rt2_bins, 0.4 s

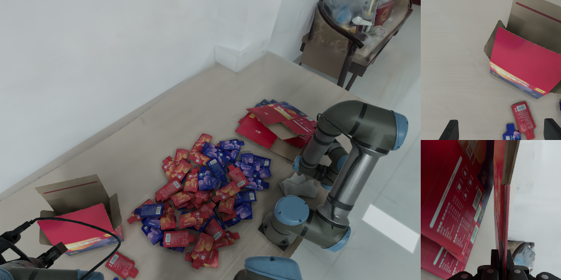R 138 -832 122, 71 -64 -29, 22 -19 96, 8. L 377 369 421, 48 0 -87, 0 -100 0, 88. Camera -26 174 1097, 42 -46 -78, -73 -68 0

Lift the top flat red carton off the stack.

0 129 127 147 123 121 128 255 128 128 128 128 128 128 0
